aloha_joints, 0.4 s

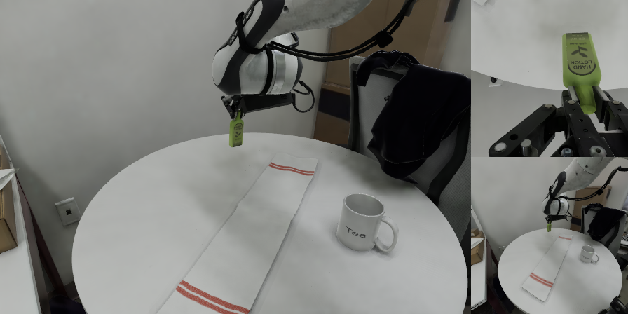R joints 5 69 -4 -63 11 166 -11, 884 32 170, 55 3 -83, -9 100 -2, 20. Camera 97 325 477, 83 -30 -47, -34 -94 0
[0.092, 1.210, -0.076, -1.094, 0.200, 2.891, -0.189, 0.23]

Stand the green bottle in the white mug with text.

[-0.111, 0.711, 0.120, -1.707, 0.219, 3.047, -0.414, 0.00]
